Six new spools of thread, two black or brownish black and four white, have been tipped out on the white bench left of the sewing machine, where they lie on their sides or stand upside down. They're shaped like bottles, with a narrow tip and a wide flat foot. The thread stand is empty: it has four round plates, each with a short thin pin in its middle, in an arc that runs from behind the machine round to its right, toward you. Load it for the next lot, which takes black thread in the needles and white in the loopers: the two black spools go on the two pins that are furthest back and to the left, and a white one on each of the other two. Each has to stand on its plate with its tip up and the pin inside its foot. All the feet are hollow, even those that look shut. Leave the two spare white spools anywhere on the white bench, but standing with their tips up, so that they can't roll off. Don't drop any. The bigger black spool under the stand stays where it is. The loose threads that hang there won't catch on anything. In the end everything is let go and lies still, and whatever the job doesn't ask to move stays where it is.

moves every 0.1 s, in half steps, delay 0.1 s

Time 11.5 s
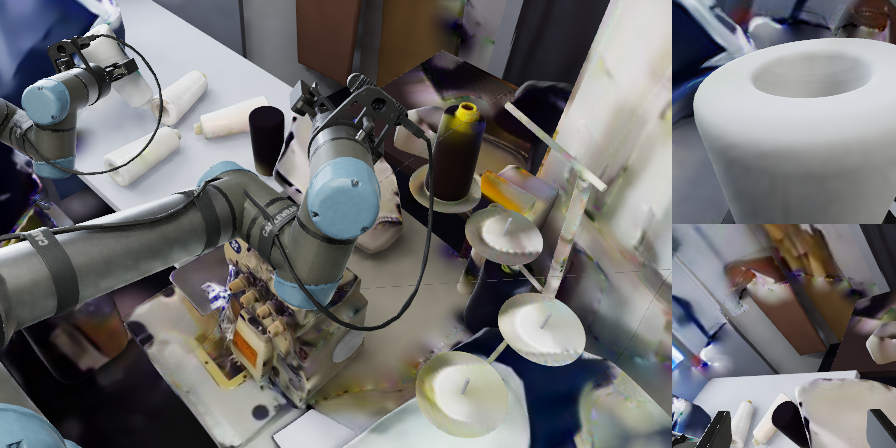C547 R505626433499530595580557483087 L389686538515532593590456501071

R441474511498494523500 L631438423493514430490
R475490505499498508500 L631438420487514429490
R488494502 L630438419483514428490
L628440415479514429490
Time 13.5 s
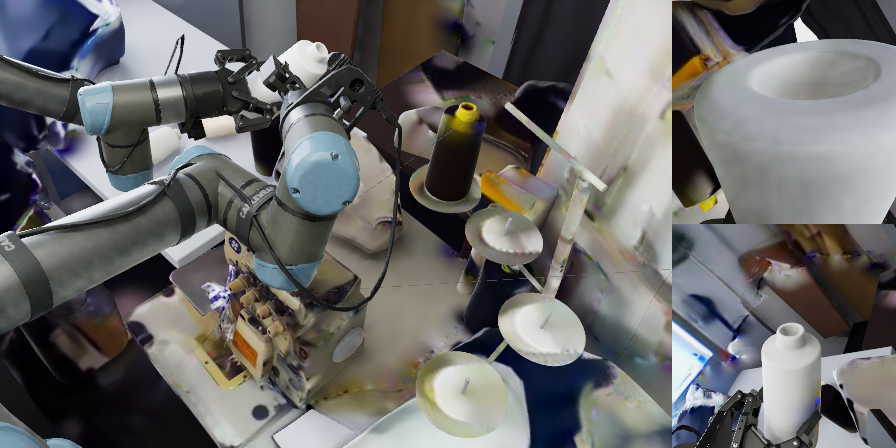C547 R495622435492530595573566485087 L487641464589510545466449579071

L500494500
L499496498
L499496498
L499496498
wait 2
R499504517
R499508535497500500500
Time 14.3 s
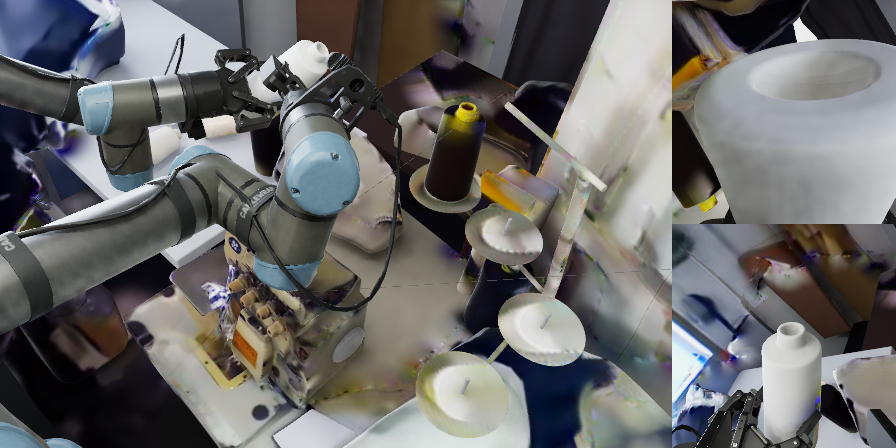C547 R495622435492530595573566485087 L487641464589510545466449579071

R493520579494498500500
R489528611493498498500
R487536621
R489534611
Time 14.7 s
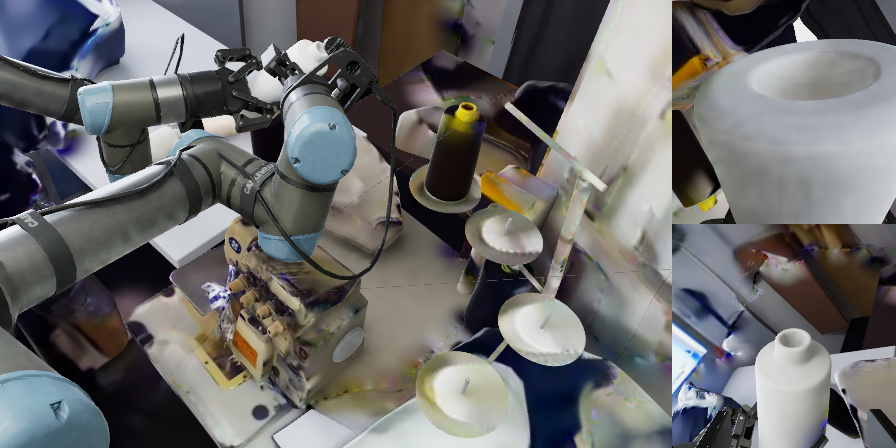C547 R494626450491533594574565484087 L487641463589510545466449579071

R492526577
R494518555
R497508524501500502460
R499504514501500502460
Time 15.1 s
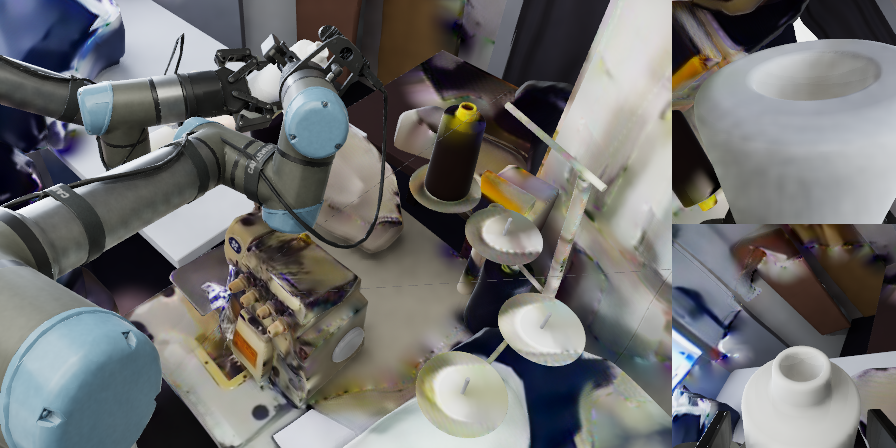C547 R492630463491534594574565484087 L487641463589510545466449579071

R500500503500500500460
R500502503498498501460
R501500502500498500460
R501500502500500500460
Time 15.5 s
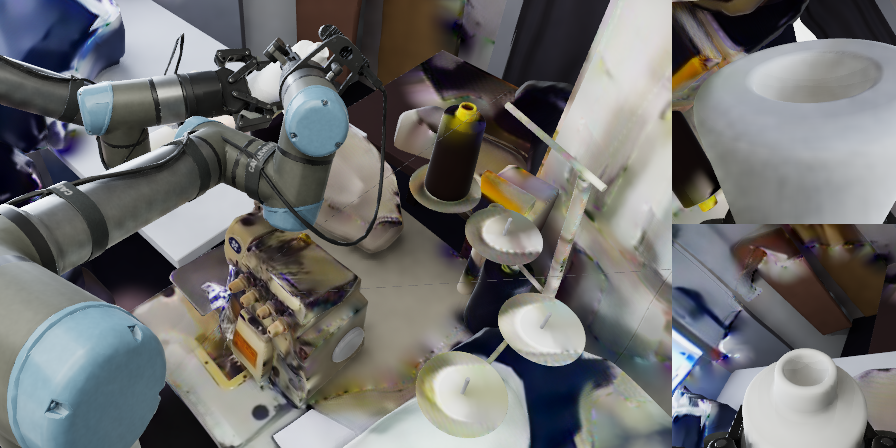C547 R492631464491533594574566484062 L487641463589510545466449579071

R501500502500500500460 L502498499500500500516
L502500499500500500516
L500500497500500500516
L500500500500500500514
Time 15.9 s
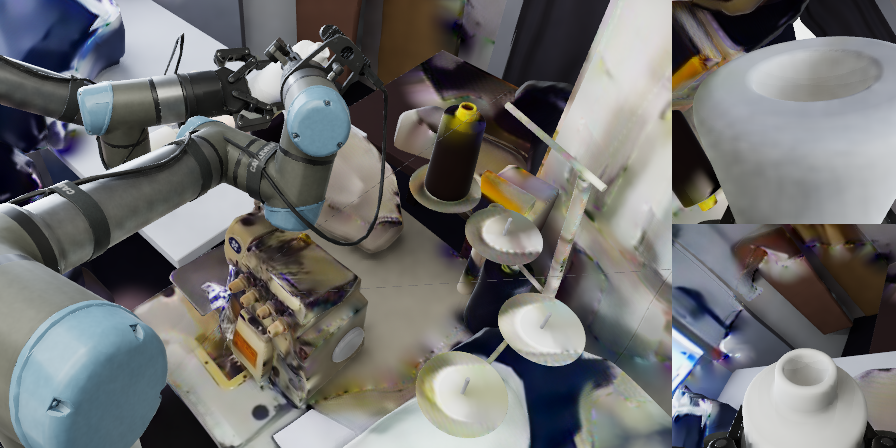C547 R492631464490533594574566484062 L487641463589510545466449579080

L482500491
L466498484
L421496462501500502500
L391492448504500502500
